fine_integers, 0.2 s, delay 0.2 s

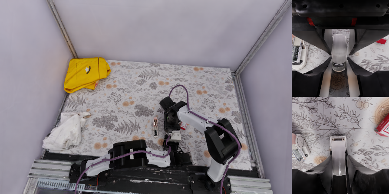R 254 -101 39, 12 0 -99, 4 -100 0, 29. L 232 -99 18, 97 4 -25, 4 -100 -1, 27. Camera -106 25 987, 52 3 -86, 8 -100 2
25404,-10083,3887,-31348,-650,-1851,2870,23229,-9866,1800,-24595,-405,-18963,2691

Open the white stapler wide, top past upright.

25414,-10171,3863,-31348,-650,-1851,2145,23229,-9866,1800,-24595,-405,-18963,1524
